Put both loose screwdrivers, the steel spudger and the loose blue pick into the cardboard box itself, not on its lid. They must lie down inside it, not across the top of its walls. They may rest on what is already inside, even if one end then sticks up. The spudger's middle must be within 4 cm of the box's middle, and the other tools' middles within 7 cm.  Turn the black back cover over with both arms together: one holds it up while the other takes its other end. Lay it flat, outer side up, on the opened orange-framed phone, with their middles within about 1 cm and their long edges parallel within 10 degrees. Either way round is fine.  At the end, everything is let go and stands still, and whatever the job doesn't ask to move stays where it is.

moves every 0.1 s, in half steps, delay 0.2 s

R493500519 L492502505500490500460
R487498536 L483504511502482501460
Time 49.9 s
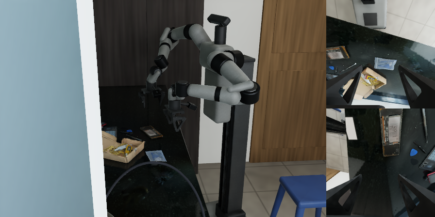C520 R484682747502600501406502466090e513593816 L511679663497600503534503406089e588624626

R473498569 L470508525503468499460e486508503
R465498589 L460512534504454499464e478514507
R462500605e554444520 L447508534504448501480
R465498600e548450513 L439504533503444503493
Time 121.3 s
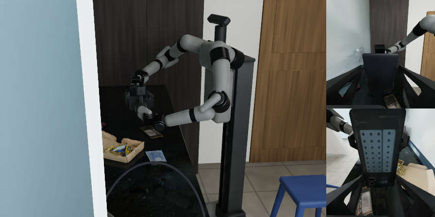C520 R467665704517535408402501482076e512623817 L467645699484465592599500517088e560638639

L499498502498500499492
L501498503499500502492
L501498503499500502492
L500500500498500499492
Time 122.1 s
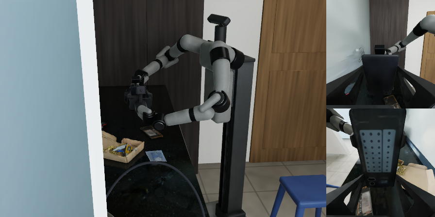C520 R467665704517535408402501483076e512622817 L467645700484465592599500517076e560638639

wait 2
R500500500500500500515
R500500500500500500515
R500500500500500500509
hold
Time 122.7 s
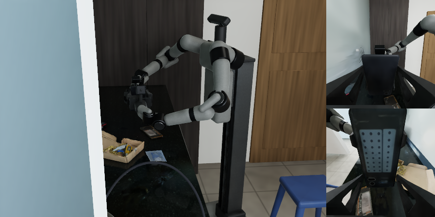C520 R467665704517535408402501482089e512622817 L467644700484466593599500517076e560638639

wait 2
R498494518
R493488536
R480480572
R476478595503502503500
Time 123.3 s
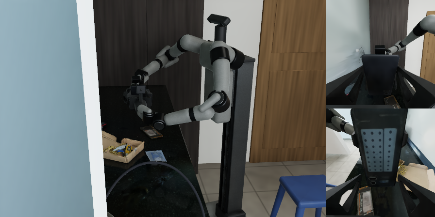C520 R467664707517535408402501482090e513618819 L467644700484466593599500517076e560637639

R466492617512506502500 L502510505492498497500
R459502623516508502500 L503518510485498495500
R453504630518508504500 L506526517469498491500
R453502630519506505500 L507530522459496489500
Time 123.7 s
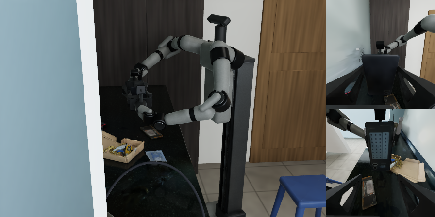C520 R462661727516539409401502483090e517605824 L468647701483470594598498518076e560635637

R453500628518506504500 L508534524451496488500
R452498625518508504500 L508540524450494486500
R456498620516508504500 L509540527450494486500
R459496613515506505500 L509538527447496487500
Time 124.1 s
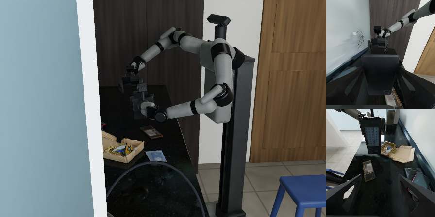C520 R453662752512550414401502487090e520594825 L470657706478504598597493522076e561625633

R470498583511504504500 L508538524447496487500
R479496556508504503500 L506534525449496488500
R489496526 L507536528449496488500
R492494510 L507534534449496488500e462476516
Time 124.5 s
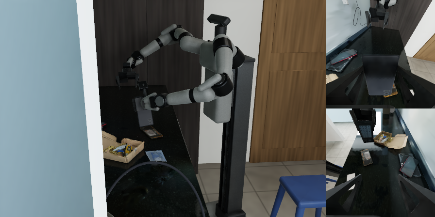C520 R448662769509557419400502491090e521591825 L473668711478543588595490529076e558615632

R493496506 L506530541451498488500e451484525
R496496505 L506532541452498487500
R494496504 L509536539452500487500
R494496504 L506532541451500488500
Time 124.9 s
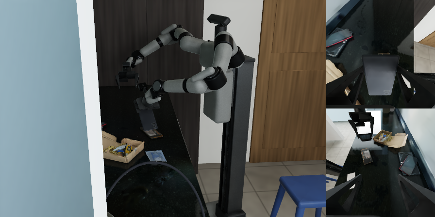C520 R448662770508558419400502491090e521591825 L475678715482575564593490537076e550610637

R496496505 L505536538452498487500
L507538539452496485500
L506538543452498487500
L509538546452498487500
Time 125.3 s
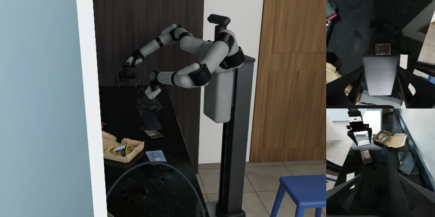C520 R447662770508558419400501491090e521591825 L478687721491594532591494542076e535610650

L508542541462498488500
L508548541472500490500
L510550525486500493500
L502538513
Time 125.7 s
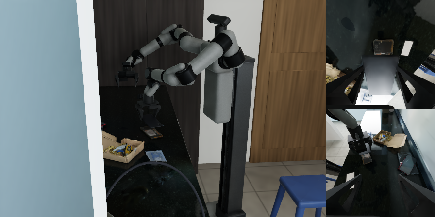C520 R447661770508558419400501491090e521590825 L479696726499600502589500545076e524615667

L495528507e494492517
L496526505e494486517
L495508507
L486494510
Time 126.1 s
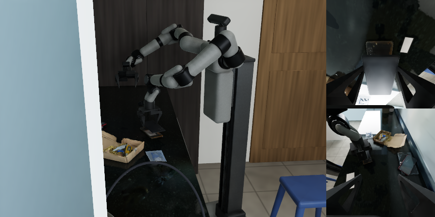C520 R447661770508558419400501491090e521590825 L482704726502600500589498545076e523617673

L493494508
L493496506
L493496506
L493496506
L493496506
L495496502
